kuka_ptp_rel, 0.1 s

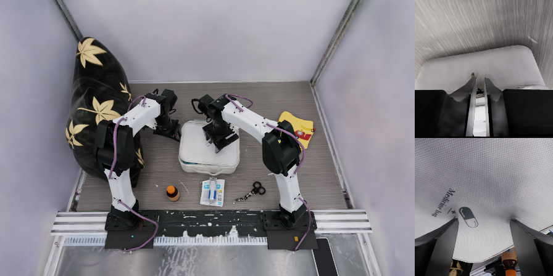R joints 41 119 104 -73 4 98, 297 -18 104, 7 -4 -100, -84 -54 -4, 70. L joints -20 112 87 -63 2 -95, 341 141 79, 2 -4 -100, 97 -25 3, 11. Camera -178 -10 947, 51 2 -86, 0 -100 -2

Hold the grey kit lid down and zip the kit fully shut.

R: GRIP(70.3)
L: PTP_REL {A1 -0.58, A2 -1.81, A3 -2.34, A4 0.53, A5 -0.01, A6 -0.65}
L: GRIP(6.1)
